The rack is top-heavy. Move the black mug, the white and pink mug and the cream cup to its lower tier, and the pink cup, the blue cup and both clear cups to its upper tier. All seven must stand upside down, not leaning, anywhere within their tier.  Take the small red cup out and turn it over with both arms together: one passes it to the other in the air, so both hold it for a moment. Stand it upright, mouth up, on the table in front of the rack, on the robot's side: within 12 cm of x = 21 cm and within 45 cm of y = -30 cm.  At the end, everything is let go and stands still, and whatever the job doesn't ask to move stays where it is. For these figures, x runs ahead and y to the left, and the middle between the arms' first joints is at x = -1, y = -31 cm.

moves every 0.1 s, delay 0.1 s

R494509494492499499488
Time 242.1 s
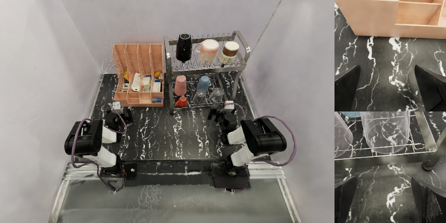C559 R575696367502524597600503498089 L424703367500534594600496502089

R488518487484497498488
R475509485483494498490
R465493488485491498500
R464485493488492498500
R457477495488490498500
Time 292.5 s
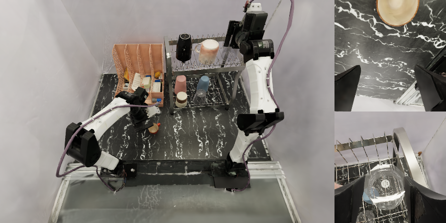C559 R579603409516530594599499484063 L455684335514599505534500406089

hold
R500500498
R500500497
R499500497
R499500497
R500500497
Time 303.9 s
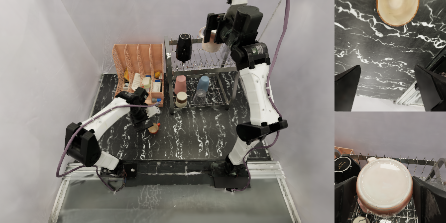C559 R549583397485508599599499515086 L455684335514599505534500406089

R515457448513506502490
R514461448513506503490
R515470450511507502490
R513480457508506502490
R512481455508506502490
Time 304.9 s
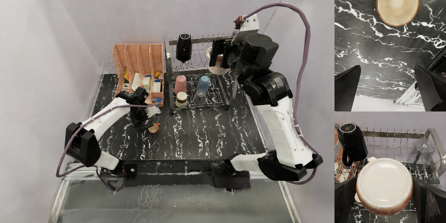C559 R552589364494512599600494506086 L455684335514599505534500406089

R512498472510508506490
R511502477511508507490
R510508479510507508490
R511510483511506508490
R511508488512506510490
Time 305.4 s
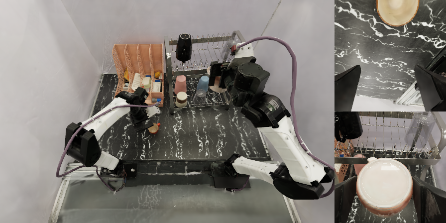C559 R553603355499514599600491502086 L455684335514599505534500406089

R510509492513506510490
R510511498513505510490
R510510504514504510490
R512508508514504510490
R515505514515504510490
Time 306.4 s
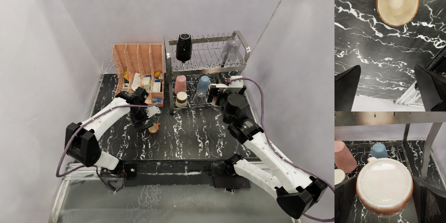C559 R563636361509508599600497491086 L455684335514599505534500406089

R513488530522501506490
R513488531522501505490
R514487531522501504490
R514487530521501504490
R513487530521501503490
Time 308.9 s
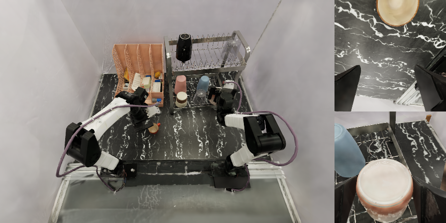C559 R578677390521515597598499479086 L455684335514599505534500406089

R504505506499500501490
R504505505
R504505504
R504505504
R504505503
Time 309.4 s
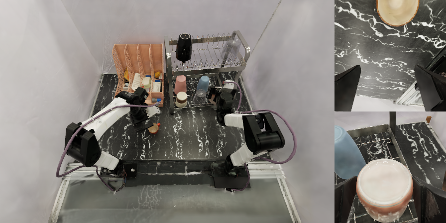C559 R578677391521514597598500479086 L455684335514599505534500406089

R504505503
R504505503
R504505503
R503505502
R502505500
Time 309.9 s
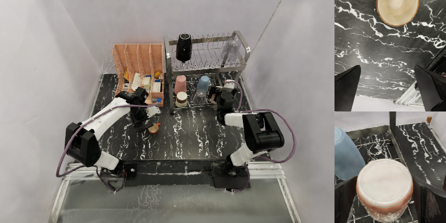C559 R579677392520514597598501479086 L455684335514599505534500406089

R501505499
R501505498
R501505498
R501505498
R500505498
R500505498
R500505498
R501505498
R501504498
R501504498
R500504498498501499514
R500504498
R501504498
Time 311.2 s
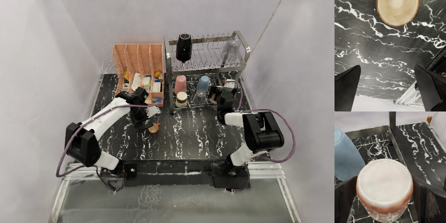C559 R579679392521518596598500479088 L455684335514599505534500406089

R500497500
R500487503506500500500
R500485503507500500500
R500480502508501500500
R500475500510501499500
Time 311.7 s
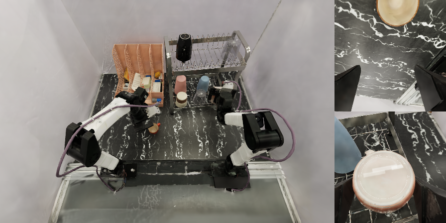C559 R579681391521521595598498479088 L455684335514599505534500406089

R498472494510501499500
R498469489510500499500
R495469484510500499500
R493471481509500499500
R493480479506500499500
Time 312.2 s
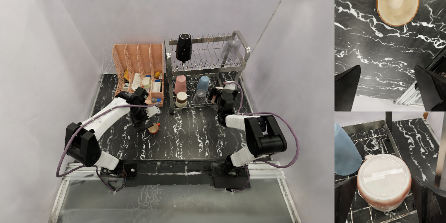C559 R579675387523515596597499477088 L455684335514599505534500406089

R495488477503499499500
R495490471
R493494465
R480494464
R469493467501497500500
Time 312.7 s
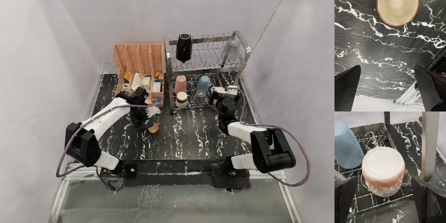C559 R577671376523511597597499477088 L455684335514599505534500406089

R469495475
R467501484499497501500
R466504491498498501500
R462505495498497502500
R473503498499498502500
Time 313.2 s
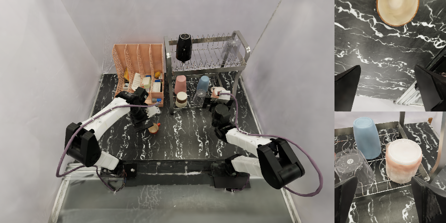C559 R562671370516511598599498484088 L455684335514599505534500406089

R477499505500499502500
R480495509501499503500
R475495510501497503500
R476495509501497503500
R481494507501497503500
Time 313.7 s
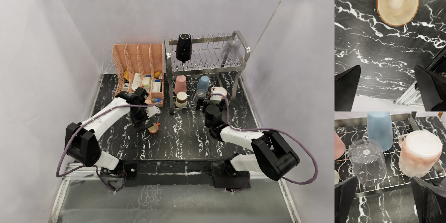C559 R556674371515515598599497486088 L455684335514599505534500406089

R483494508501498503500
R484494507501498503500
R484496507501498503500
R485498506500498502500
R485498506500498502500
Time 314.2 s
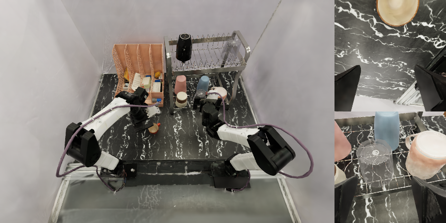C559 R552675372514516598599497487088 L455684335514599505534500406089

R486496506501498502500
R488494505501498503500
R491494504501498503500
R492492504502498503500
R492492503502498503500
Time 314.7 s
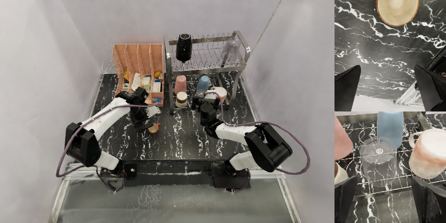C559 R551676373513517598599497487088 L455684335514599505534500406089

R492492503502498502500
R492493503502498502500
R493495502
R496498501
R498500500
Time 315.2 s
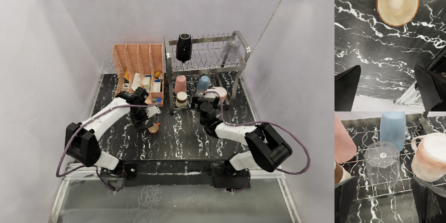C559 R549674374512515598599499488088 L455684335514599505534500406089

hold
hold
hold
hold
hold
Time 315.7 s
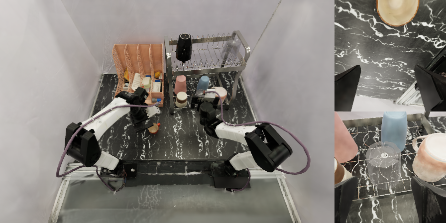C559 R549674374511516598599499489088 L455684335514599505534500406089

R502500512
R503500522501499501500
R504499523
R506497524
R505495520
R504495520
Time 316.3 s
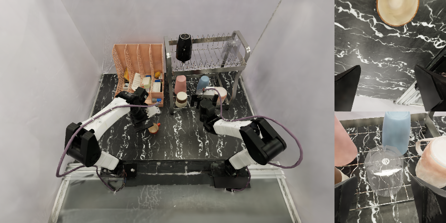C559 R549676380510517598600500490088 L455684335514599505534500406089

R504496518
R504497515
R504495512
R505495511
R505496511501502499500
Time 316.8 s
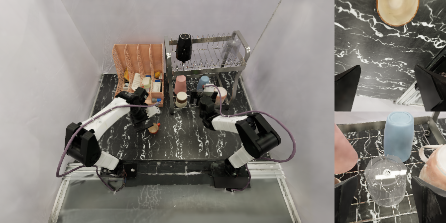C559 R548677385509517598600501491088 L455684335514599505534500406089

R505497512
R505498511501502498500
R506498508501502498500
R507497505
R507495504
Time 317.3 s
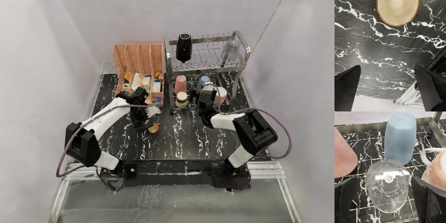C559 R548677387509517598600501491088 L455684335514599505534500406089

R507494504
R506494504
R506495504
R505495503
R504497502
R502499500
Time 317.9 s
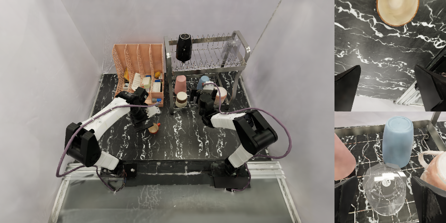C559 R549676388510516598599500490088 L455684335514599505534500406089

hold
hold
hold
R500500500500500500460
R500500500500500500460
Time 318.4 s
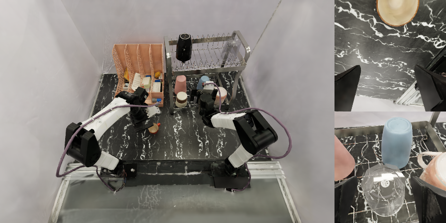C559 R550676389510515598599500490078 L455684335514599505534500406089

R500500500500500500460
R500500499500501500460
R500500500500501500460
R500500500500500500460
R501490501501500499490
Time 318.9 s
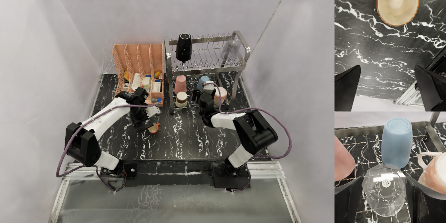C559 R550676389510515598599500489068 L455684335514599505534500406089

R500480501503500499490
R500471497506498498490
R500462493510497498490
R501452481509495499490
R501449470505493499490
R501447459501492499490
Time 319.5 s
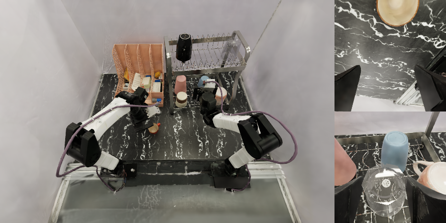C559 R551664386509508599600498491068 L455684335514599505534500406089

R499449454497491498490
R496454452493490497490
R496456455491490496490
R495449459491489496490
R496445461492489497490
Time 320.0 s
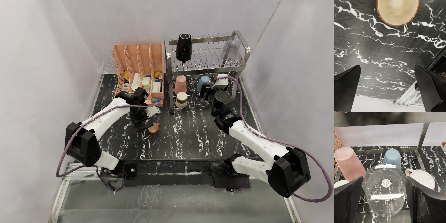C559 R552637371502505600600499498068 L455684335514599505534500406089

R495443466491489497490
R494444470491489498490
R494444478490489498490
R494446483490488498490
R492447492490488498490
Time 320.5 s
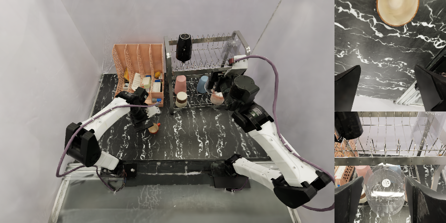C559 R552606362492505600600500508068 L455684335514599505534500406089

R491448498491488498490
R490452509493488498490
R488456517494487499490
R488472527495488499490
R487485533496489499490
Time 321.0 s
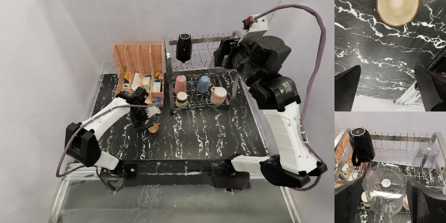C559 R551580368483506598599501517068 L455684335514599505534500406089

R486495536497489498490
R488498524497490498490
R489496526500491499490
R491496527501492500490
R491493534503493501490
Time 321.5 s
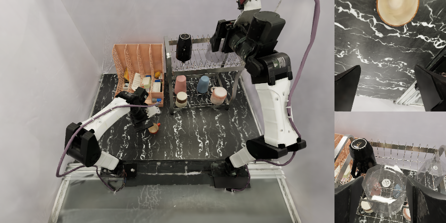C559 R548579382476510597597500524068 L455684335514599505534500406089

R492495530503494500490
R491501532502493500490
R491503532503493500490
R492499537505493501490
R493496527505494501490
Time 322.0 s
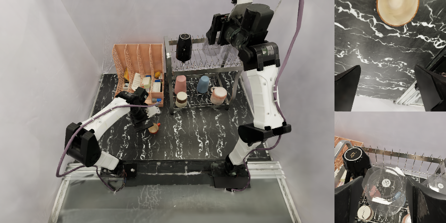C559 R547583396473512596596500527068 L455684335514599505534500406089

R492500527505494501490
R491504526505494501490
R491505530506494501490
R492504527506495501490
R491515531503495500490
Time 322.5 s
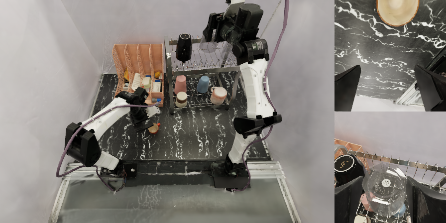C559 R546588408469510595595500531068 L455684335514599505534500406089

R490520530501495500490
R490520529501495500490
R492514522501496500490
R493511516501497500490
R494506511502497500490
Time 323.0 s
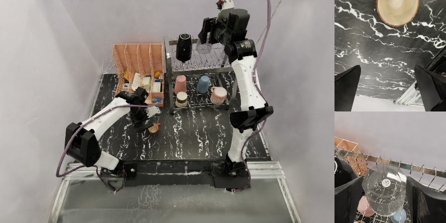C559 R544599418467516593594501533068 L455684335514599505534500406089

R495501508504497500490
R495502508504497501490
R495504507503497500490
R496504503502497500490
R497499501502498501490
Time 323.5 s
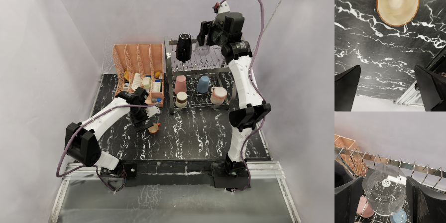C559 R543603420467517593594500533068 L455684335514599505534500406089

R497500500502498501490
R497500498
R497502498501498500490
R498502498
R498502498
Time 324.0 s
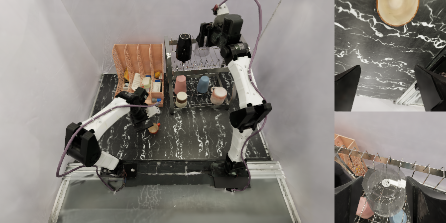C559 R543604421467516593594500534068 L455684335514599505534500406089

R498502498
R498502498
R497502498
R498502498
R497502498
R498502498
R498502498
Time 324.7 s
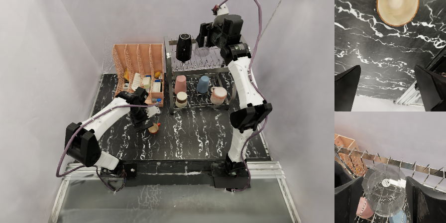C559 R543604421466516593594500534068 L455684335514599505534500406089

R498502499
R498502499
R498502499
R498502499
R499502499
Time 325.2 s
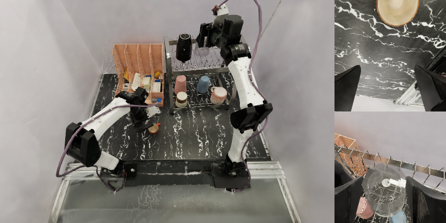C559 R543604421465515593594500535068 L455684335514599505534500406089

R500502499
hold
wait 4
R500501499499500500517
R500502500499500500517
R500502500499500500517
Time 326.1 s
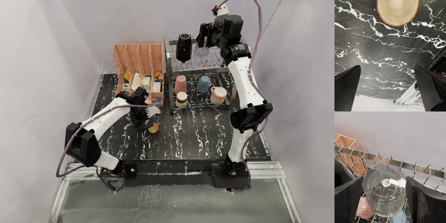C559 R543605420465516592594500535082 L455684335514599505534500406089

R501499500
R501498501
R501497501
R501497501
R503496497
R505495492
R508493484
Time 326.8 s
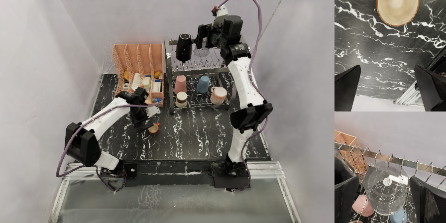C559 R542607420465519592593500536084 L455684335514599505534500406089

R511487477503502501500
R512477468505504502500
R511471463507506502500
R510471459507509502500
R509475457506511502500
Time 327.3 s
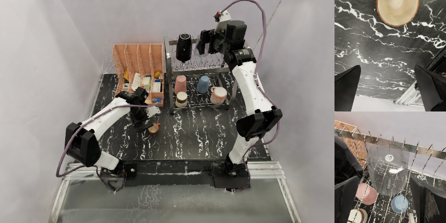C559 R546606409468521592595501533084 L455684335514599505534500406089

R506480456505512502500
R505484455505513503500
R508486456505514503500
R511487457505515503500
R511487467505513503500
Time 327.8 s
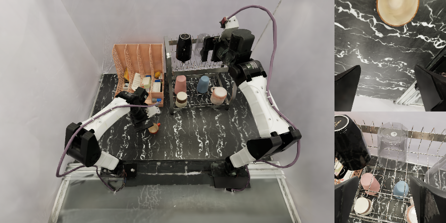C559 R547602390479518596598501522084 L455684335514599505534500406089

R511491467505514504500
R511497466505514505500
R509502468504514505500
R510508471506514506500
R511515475509516508500
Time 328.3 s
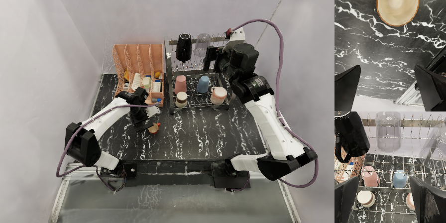C559 R549602375489514598599503510084 L455684335514599505534500406089

R510520482508515508500
R508526488507515508500
R507523494509515509500
R507530495509514510500
R506534499509514510500
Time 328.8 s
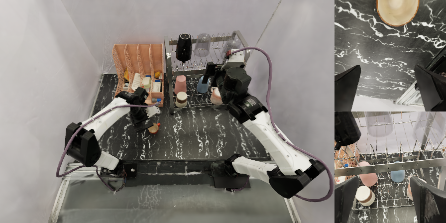C559 R551617368502510599600508497084 L455684335514599505534500406089

R506531503510515511500
R505529507510515511500
R504530512510514511500
R503531516510514510500
R502534519509514510500
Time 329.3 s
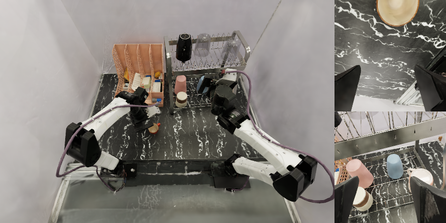C559 R553633369516505599597515484084 L455684335514599505534500406089

R501523514508511508500
R501521513507510508500
R501521514507510508500
R501531517506512507500
R500532514504510505500
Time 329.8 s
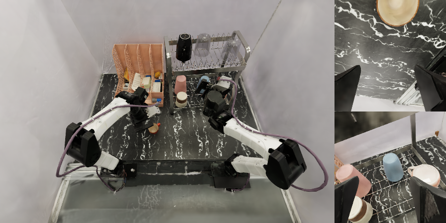C559 R553645376527501596594522473084 L455684335514599505534500406089

R502533514503510504500
R504529514503510504500
R504533517502511504500
R505532515500510502500
R506531518498510501500
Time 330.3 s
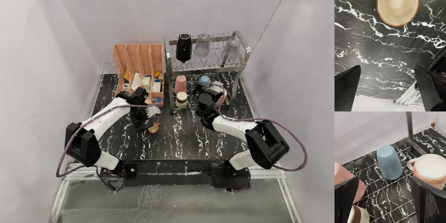C559 R552661382536503593591522464084 L455684335514599505534500406089

R507527522497511500500
R508528528495512499500
R506522526495511499500
R505519525492510497500
R505515523490510495500
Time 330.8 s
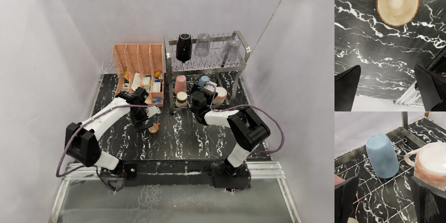C559 R553671390545508589587518455084 L455684335514599505534500406089

R505515523488510494500
R506517517488508494500
R506517512487507493500
R505515509488507494500
R503510510490507494500
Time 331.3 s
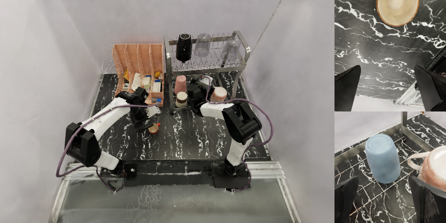C559 R553673398550515585585509448084 L455684335514599505534500406089

R503510508491506495500
R504510505492506495500
R504509505493505495500
R503506506495505496500
R503505505496505497500
